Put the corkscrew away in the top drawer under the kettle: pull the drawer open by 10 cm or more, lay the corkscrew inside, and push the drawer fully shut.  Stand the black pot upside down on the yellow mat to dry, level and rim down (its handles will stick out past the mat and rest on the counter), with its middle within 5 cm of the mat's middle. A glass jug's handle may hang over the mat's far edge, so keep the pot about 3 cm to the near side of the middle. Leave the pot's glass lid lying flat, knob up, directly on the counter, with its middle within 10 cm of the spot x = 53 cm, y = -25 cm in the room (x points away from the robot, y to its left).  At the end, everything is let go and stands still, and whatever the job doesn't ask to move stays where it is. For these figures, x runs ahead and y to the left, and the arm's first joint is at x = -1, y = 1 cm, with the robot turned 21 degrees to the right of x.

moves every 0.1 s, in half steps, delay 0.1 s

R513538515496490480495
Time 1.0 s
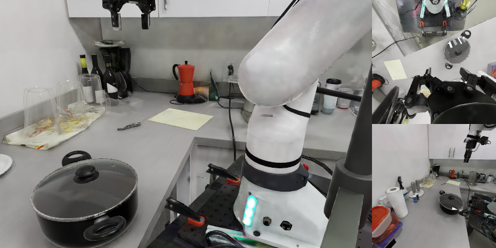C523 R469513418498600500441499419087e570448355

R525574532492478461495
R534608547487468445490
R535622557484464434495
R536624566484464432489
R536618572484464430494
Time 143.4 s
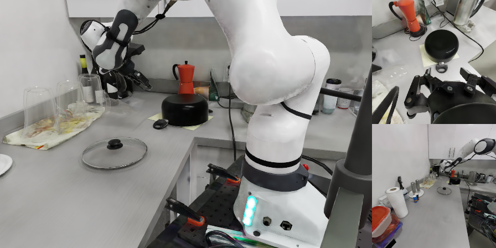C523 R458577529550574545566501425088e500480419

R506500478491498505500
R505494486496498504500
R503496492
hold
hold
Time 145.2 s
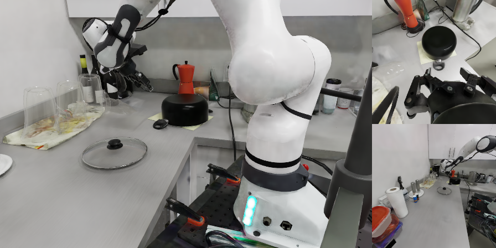C523 R459577525548577543566500425088e502477418

R498500504
hold
hold
hold
hold
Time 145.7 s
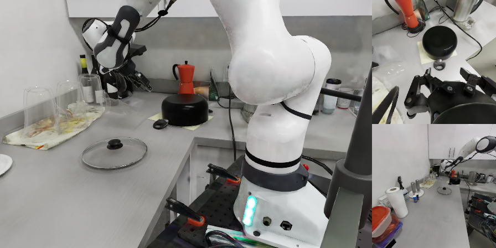C523 R458577526548577543566500425088e502477418

hold
hold
hold
hold
hold
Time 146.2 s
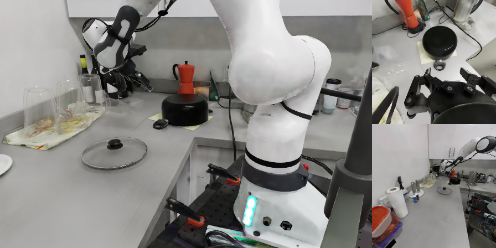C523 R459577526548577543566500425088e502477418

hold
hold
hold
hold
hold
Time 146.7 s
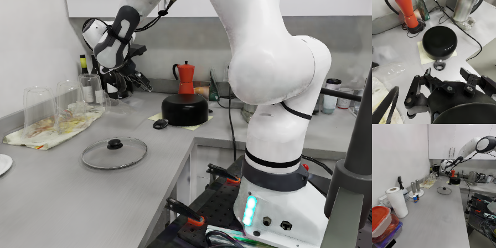C523 R459577526548577543566500425088e502477418

done
